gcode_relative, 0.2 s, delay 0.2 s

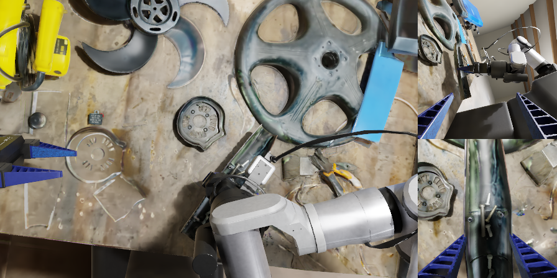R 218 -170 74, 28 -20 -94, -61 -80 -1, 68. L 278 149 226, -2 -100 1, -29 2 96, 103. Camera 297 3 861, 3 -16 -99, -1 -99 16

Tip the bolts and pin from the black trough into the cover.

T1 G91 G1 X-0.2 Y22.6 Z0.5 A0.2 B0.3 C0.3 S27.0
T2 G91 G1 X0.0 Y0.0 Z0.0 A0.0 B0.0 C0.0 S103.4
